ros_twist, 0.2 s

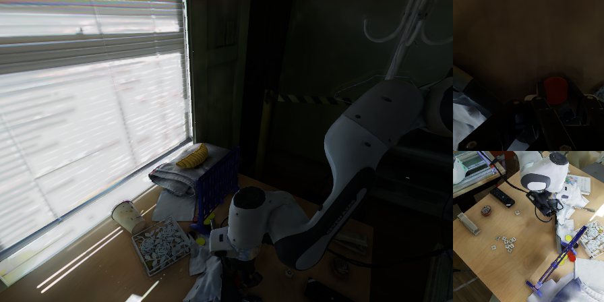R 505 316 17, 0 -1 -100, -100 -4 0, 30. Camera 302 610 697, 58 -61 -53, -71 -70 4

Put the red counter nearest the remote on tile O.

twist: {linear: {x: -0.063, y: -0.127, z: 0.091}, angular: {x: 0.00, y: 0.00, z: 0.00}}
gripper: {position: 0.000}
